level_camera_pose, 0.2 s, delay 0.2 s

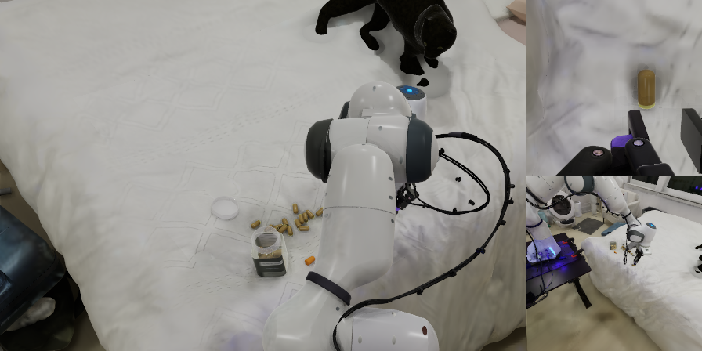R 304 1396 1404, -2 100 -2, -68 0 73, 27. Camera 1454, 0 68 74, 100 0 0
R576849601498600498432500573027

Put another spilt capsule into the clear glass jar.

R574854599500600500431500572027
